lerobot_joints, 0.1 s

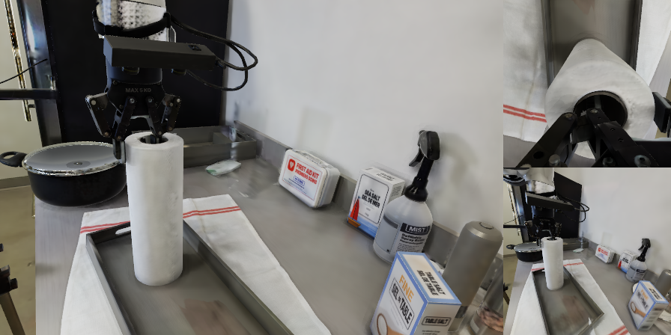R joints 10 -11 -17 -142 -7 131 -98, 445 -62 266, 0 -1 -100, -100 -10 0, 49. Camera 337 -531 448, 54 75 -39, 83 -55 9
{"j1.pos": 9.9, "j2.pos": -11.1, "j3.pos": -17.5, "j4.pos": -142.2, "j5.pos": -7.1, "j6.pos": 131.2, "j7.pos": -97.7, "grip.pos": 57}

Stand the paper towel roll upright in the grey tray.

{"j1.pos": 10.0, "j2.pos": -11.0, "j3.pos": -17.4, "j4.pos": -141.4, "j5.pos": -6.7, "j6.pos": 130.1, "j7.pos": -97.9, "grip.pos": 57}
